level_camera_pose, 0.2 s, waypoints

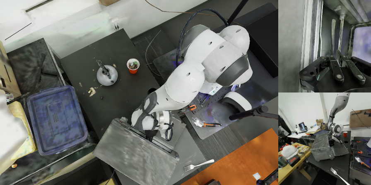R 53 1114 -21, -11 70 -71, -29 -71 -65, 15. Camera 1187, 0 97 26, 100 0 0
R513779245489570429471429435015

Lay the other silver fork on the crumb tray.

R514776247484560422476421444015
